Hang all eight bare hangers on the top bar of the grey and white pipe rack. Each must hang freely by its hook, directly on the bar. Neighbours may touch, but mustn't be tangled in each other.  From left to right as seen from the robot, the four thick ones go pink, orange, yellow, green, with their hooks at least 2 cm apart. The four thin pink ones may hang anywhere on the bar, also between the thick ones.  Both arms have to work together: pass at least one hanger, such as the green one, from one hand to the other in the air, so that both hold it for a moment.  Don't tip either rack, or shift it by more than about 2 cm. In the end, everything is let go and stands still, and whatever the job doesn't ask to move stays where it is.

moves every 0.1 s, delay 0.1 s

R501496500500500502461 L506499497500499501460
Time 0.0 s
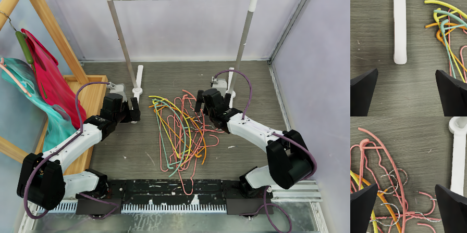C560 R536702383503556583600506493087 L447705374512562577599486496087

R502493499501499505461 L512498493500497502460
R503485499502498509472 L523497486500494504460
R505476498503498514500 L531495482501491505487
R505477498504499513500 L523493487502489504492
R503477496503498515500 L521488490503486505500
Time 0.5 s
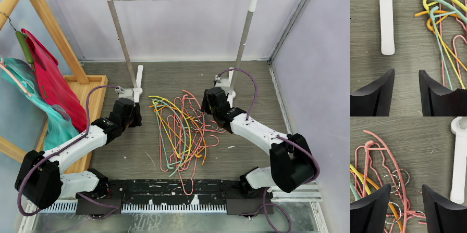C560 R537699384498555583599513494048 L456707368512565575599489494036

R502480495502497515500 L520485492505483505500
R503479494502496517500 L527484488505482506500
R503482495502497514500 L521486490505485505500
R500480495503496515500 L517490490505484505500
R499480494502496515500 L515492489506483506500
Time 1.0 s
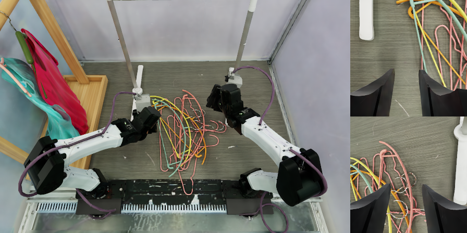C560 R540690383487551585595530497048 L470706361502565576600495502036

R501478494502496517500 L523493485506483507500
R501480495502497514500 L520493487506487506500
R501474494503495518500 L513500489506486505500
R501468493504494522500 L508506492507486505500
R504460492505494526500 L505510495507488505500
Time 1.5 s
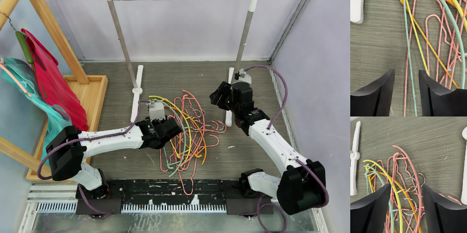C560 R542683382477546586589546499048 L480708354489565576599500514036

R503454492506493529500 L505512497507492504500
R500453490506491530500 L498506502507494503500
R498451491506490530500 L496500506507495502500
R498447491508490530500 L495498506506496502500
R498442491510490530500 L495498506506497503500
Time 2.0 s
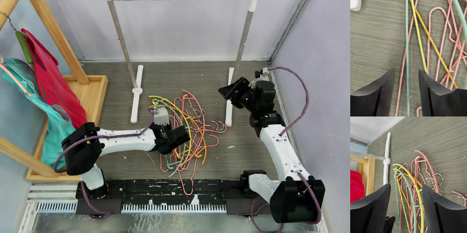C560 R548672380464534587570572501048 L482714352483564575598502521036

R499437491511490530500 L495497505506498503500
R501435490512491530500 L495497505505498503500
R501435489512490530500 L495496505505498503500
R503434488512491529500 L494496505505499504500
R503437487512491528500 L494496505505499504500
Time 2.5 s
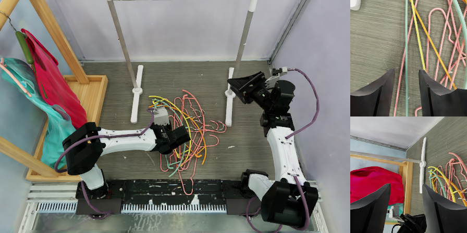C560 R552656379452513587539592508048 L483714352482563575598501522036

R503444487510491525500 L494496505505499504500
R502453488509492521500 L494496504505499504500
R501462489507493517500 L493497504505499504500
R501471491506494514500 L493497504505499504500
R502477493504496511500 L493497504505499504500
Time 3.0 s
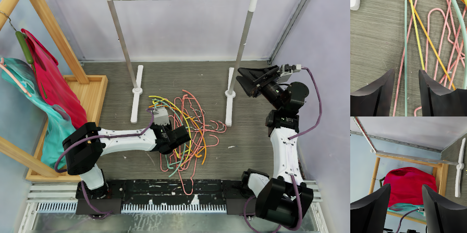C560 R555639376447491584512598518048 L483715352483563575598501522036

R503483495504497509500 L493496504505499504500
R503486496503498507500 L494495504505499504500
R503487497503498506500 L494496504504499504500
R503489497503498506500 L495496503504499504500
R503490498503499505500 L495496503503499504500
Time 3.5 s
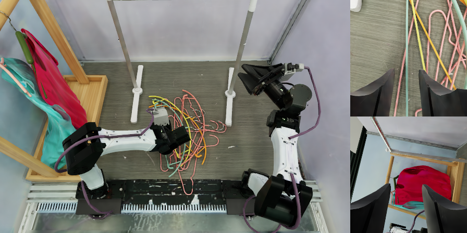C560 R556634375445484582501598520048 L482714353482562576598501522036

R503491498503499504500 L495496503503499504500
R502494498502499503500 L496497502503499503500
R502496498502500502500 L496497503503499503500
R502498499 L496497502503499503500
R502499499 L496497502503499503500
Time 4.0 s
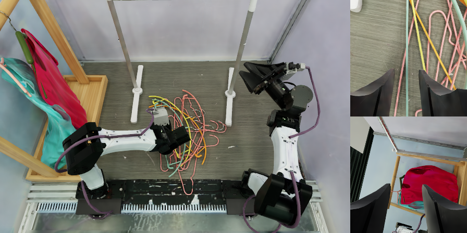C560 R556631374445481581496598521048 L482714353482562576598501522036

R502499499 L496497502503499503500
L496496502503499503500
L496496502503499504500
L496497502502499503500
L496497502502500503500
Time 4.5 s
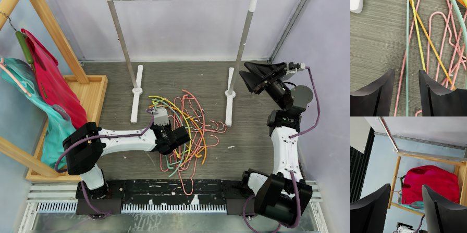C560 R557631374445480581496598521048 L482714353481561577597502523036

L497497502502500503500
L497496501502500503500
L497496502502500502500
L497497501
L497497501
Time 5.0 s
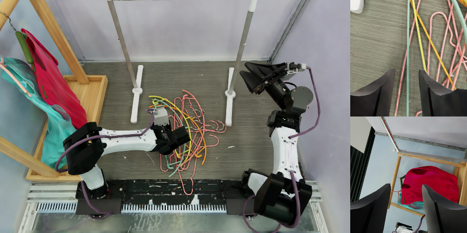C560 R557631374445479581496597522048 L482714353481561577597502523036

L497497501
L497497501
L497497501
L497497501
L498497501
L498498500
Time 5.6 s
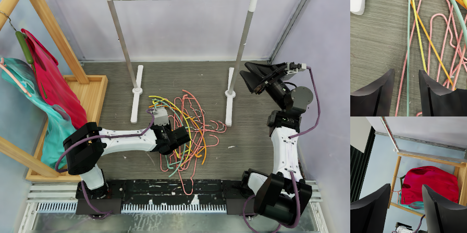C560 R557631374445479581496597523048 L481714353480560578597502523036

L499499500
L499499499
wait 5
L499509500
L500517500
L500524500
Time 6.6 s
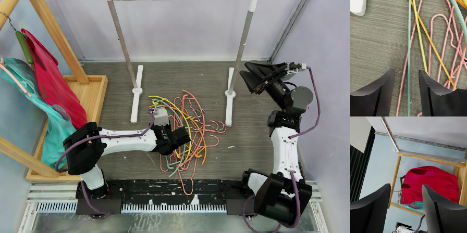C560 R557631374445479581496597523048 L481714353480559578597503523036

L502524500
L504521501
L506516502
L506513502
L505513502
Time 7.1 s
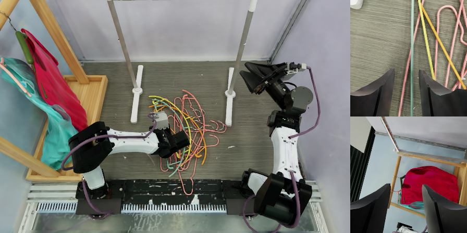C560 R557631374445479581496597523048 L480721353479560577597505523036

L504510502
L503511502
L503511501
L503511501
L503509501
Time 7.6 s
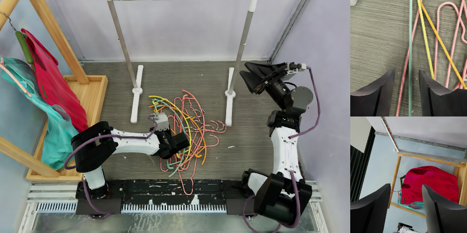C560 R557631374445479581496597523048 L481724353479559578597504523036

L503506501
L502504501
L502504501
L501504501
L501504501
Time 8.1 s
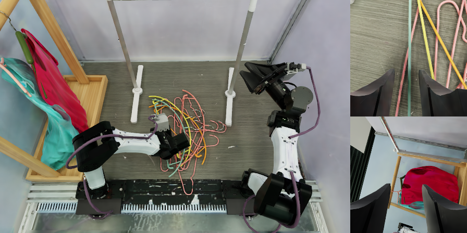C560 R557631374445479581496597522048 L481725353480559578597504523036

L501504501
L501504501
L501503501
L501503501
L500502500
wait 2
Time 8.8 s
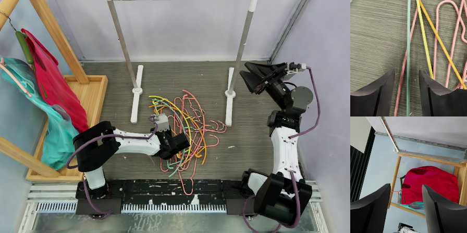C560 R557631374445479581496597522048 L481726353480559578597503523036

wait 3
L500501500499500501464
L500501500499500501464
L501501500499500501476
hold
hold
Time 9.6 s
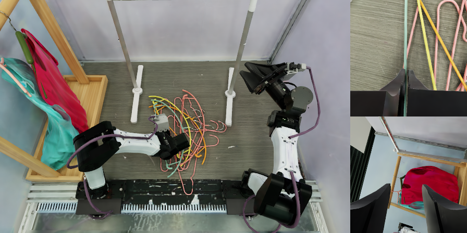C560 R557631374445479581496597522048 L481726353480559578597503523004

hold
L501491500500500500498
L501482500
L502466501500500498498
L504451503501500496498
L514436510502501488498
L522426516503502481498
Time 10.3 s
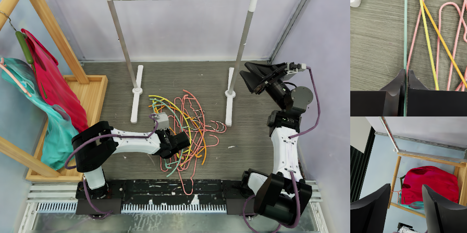C560 R557631374445479581496597522048 L481721353479559577597506523004

L528432521503503476498
L530442524502503473498
L530455523502504474498
L534461521502505474498
L530467515502505478498
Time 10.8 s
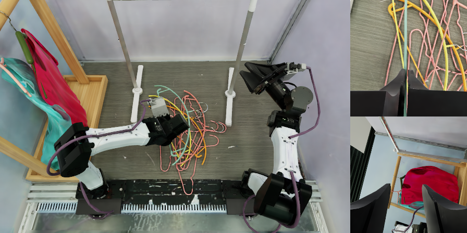C560 R557631374445479581496597522048 L487704360492560580596484522004

L526469510503504482498
L520472507503503485498
L516473505503503487498
L515474505503502488498
L513474505503502489498
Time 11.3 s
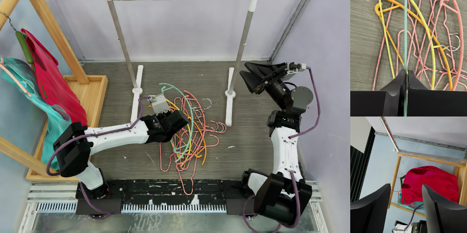C560 R557631374445479581496597522048 L491702362498560580595477520004

L513474505503502489498
L513474505503502489498
L513474505503502489498
L513474505503502489498
L513474505503502489497
L512476505503501490497
L508483504502501492497
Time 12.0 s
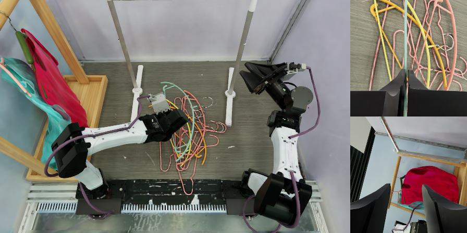C560 R557631374445479581496597522048 L493699362502560580594472518004

L504493502501500496497
L501502500
L500504500
L499504500
L499504500
L500504500
L499504500
L500504500
L499504500
L499504500
L499504500
L500504500
L503500503
L507496506
L515488514500501496497
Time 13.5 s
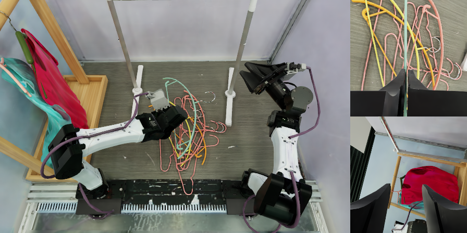C560 R557631374445479581496597522048 L495694363506557582592466517004

L519484519500501493497
L520488521500502488497
L521490521500503484497
L523490520501505480497
L525487520502505476497
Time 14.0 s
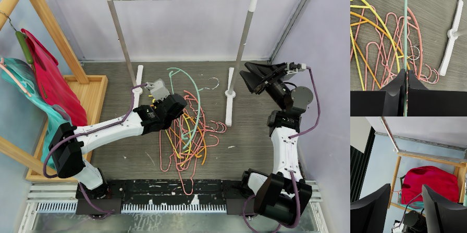C560 R557631374445479581496597522048 L500685371514554583586452516004

R497500506 L528485520503506474497
R493500511 L528485518503506473497
R487500522 L531483517503506472497
R482498531 L533481517503506471497
R483493531503501499500 L537480518503506471497
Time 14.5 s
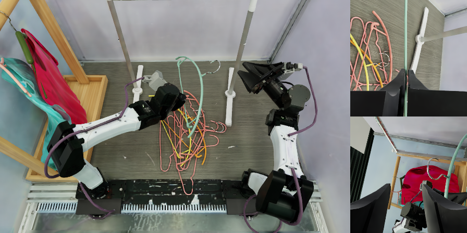C560 R555633377444481581494598519048 L508676379532542585569429510004

R487488527505503499500 L539483520502506471497
R494486519506504498500 L542484521502506471497
R495485514506504498500 L544479522502507470497
R497483509507503498500 L543470521503506470497
R497484506506503498500 L540464519504506471497
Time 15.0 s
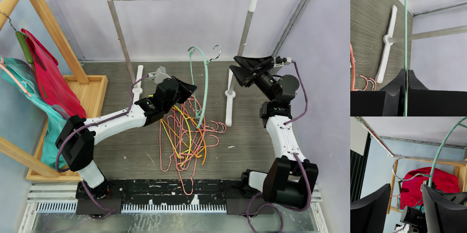C560 R550635385444482581494598517048 L519671386546529584546411505004

R498485505506502498500 L534467516504505474497
R498486504506502498500 L528474513503505478497
R498486503506502498500 L523482511502504481497
R498486502505502498500 L520487509502504484497
R497486502505501498500 L517490507501503487497
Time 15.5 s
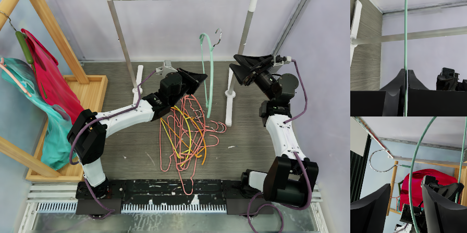C560 R550635386445482582494598518048 L528661392554513583523403500004

R497486501505501498500 L516491506501503489497
R497486501505501498500 L514491506501503490497
R497486501505501498500 L514492505501503490497
R497487501505501498500 L512496504501503492497
R497486501505501499500 L511499504500503493497
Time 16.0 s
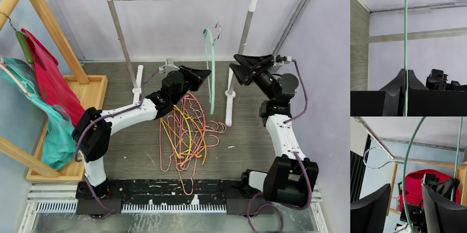C560 R550635386445482582494598518048 L531657394555506583514401498004

R497486501505501499500 L511500504500503494497
R497486501505501499500 L511499504500503494497
R497487501505501499500 L510499503500503495497
R497486501505501499500 L508501502500503495497
R498487501505501498500 L507502502500502496497
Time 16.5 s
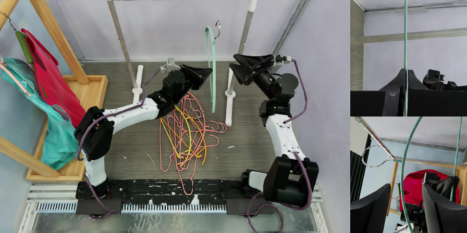C560 R550634387445482582494598518048 L532656395556504583511401497004

R499489501505501498500 L507503502500502496497
R499489501504501498500 L507504502499502497497
R499491501504501499500 L507505502499502497497
R499491501504501499500 L507505502499502497497
R499491501504501499500 L507505502499502498497
R499491501504501499500 L507505502499502498497
R499491501504500499500 L507505502499502498497
R499491501504500499500 L507506502499502498497
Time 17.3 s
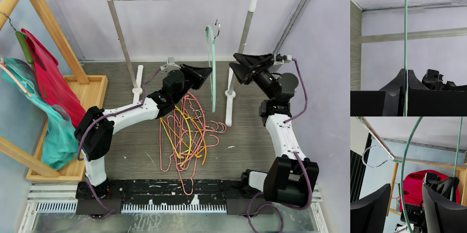C560 R550633387445481582495598519048 L533655395556503582510401497004

R499491501504500499500 L507507502499502498497
R498491500504500499500 L506506502
R498490500504500499500 L505504501
R499490499504500499500 L504501500
R498491500504500499500 L504501500
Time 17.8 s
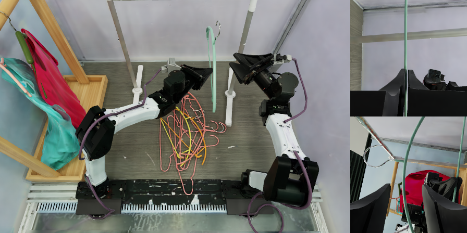C560 R550633387445481582495598519048 L533657395557504582510401498004

R498492500503500499500 L504501501
R498492500503500499500 L504501501
R498492500503500499500 L504501501
R499493500503500499500 L504501500
R499494500503500499500 L504501501
R499494500503501499500 L504501501
R499495500 L503501500
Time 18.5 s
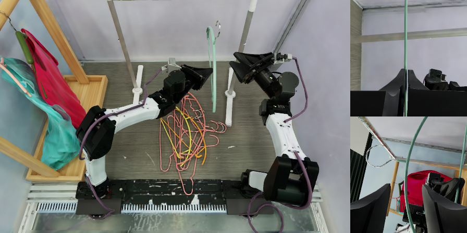C560 R550632387445480581495598520048 L533657395557503582509400498004

R499495500 L503501501
R499496500 L503501501
R499496500 L503501500
R493495499 L503501500
R487495498502500500500 L503501500
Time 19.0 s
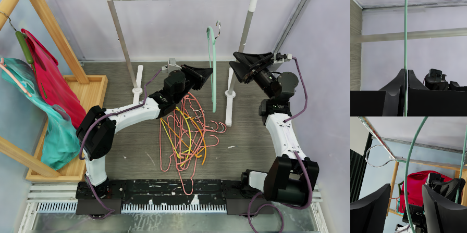C560 R550632387446480582495598520048 L534657395557503582509400498004

R477494497503500501500 L503501500
R472493497 L503501501
R480494497 L502501501
R484494498502503501500 L502501500
R489495499501503501500
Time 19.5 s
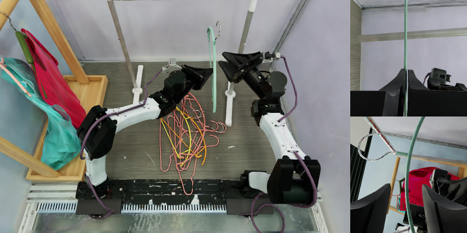C560 R540631386443478579494597522048 L534657395558503582508400498004

R487496499500503501500
R487497498
R493497499
R496496499
R495495499
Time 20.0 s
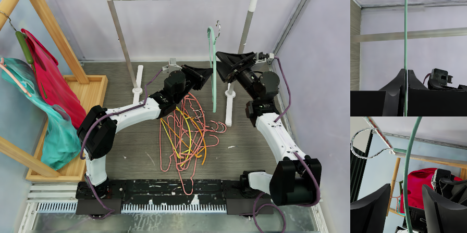C560 R535631387444478580493597522048 L534657395558503582508400498004

R493494498
R492494497
R494494498
R496495498
R498496498
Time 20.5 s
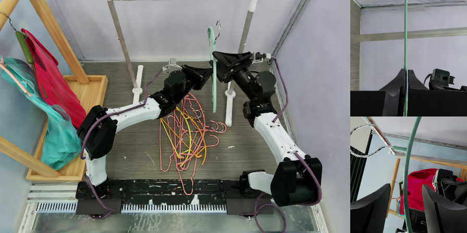C560 R532631387445478580493597522048 L534657395558503582508400498004

R500496498
R500496498
R500496498
R500496497
R500496497
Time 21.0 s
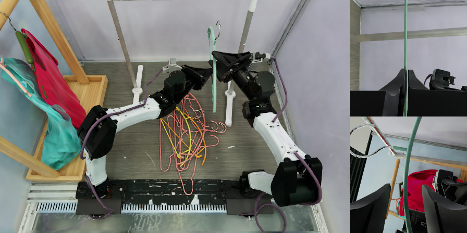C560 R532631387446478581493597522048 L534657395558503581508400498004

R500496497
R500496497
R500496497
R500496497
R500496497
R500496497
R500498499
hold
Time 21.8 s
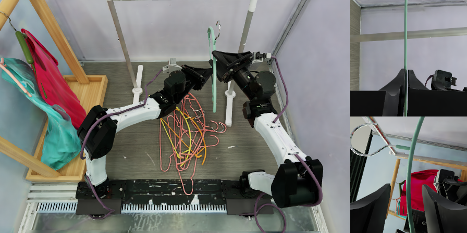C560 R532630386446478581494597523048 L534657395558503581508400498004

hold
hold
R499501501500500500460
R500501501500500500460
R500501501500500500463
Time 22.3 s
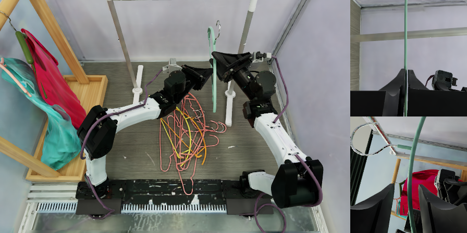C560 R532629386446477581494597523037 L534657395558503581508400498004

R500499500501500500491 L499504500
R500500500500500501492 L499504501
R500501500499499501493 L499504501
R500501500499499501493 L499504501
L499504501
